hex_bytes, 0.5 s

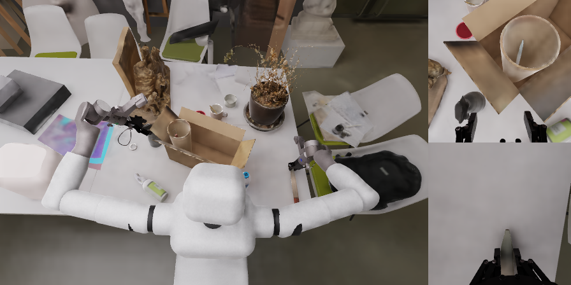R 467 1190 501, -6 100 4, 100 6 -3, 18. L -312 899 594, 49 83 27, 48 1 -88, 69. Camera 1215, 1 87 49, 100 -1 0

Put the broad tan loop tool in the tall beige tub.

8197F46DF800800800FFF800800800800800800000
